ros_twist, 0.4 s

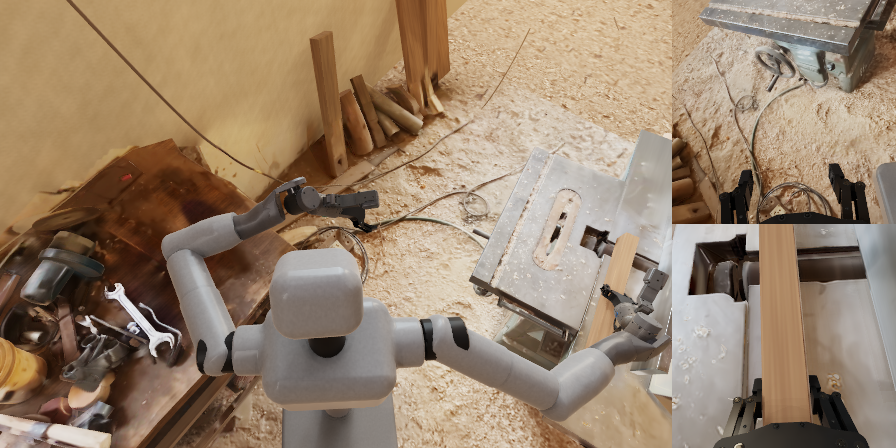R 186 -873 33, 63 -41 -66, -57 -82 -3, 40. L 394 -135 228, 19 -75 -63, -95 1 -30, 72. Camera -184 -20 1183, 50 -1 -87, -5 -100 -2

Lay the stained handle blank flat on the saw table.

right_twist: {linear: {x: 0.044, y: 0.021, z: 0.032}, angular: {x: 0.00, y: 0.01, z: 0.00}}
right_gripper: {position: 0.000}
left_twist: {linear: {x: 0.000, y: 0.000, z: 0.000}, angular: {x: 0.00, y: 0.00, z: 0.00}}
left_gripper: {position: 0.072}
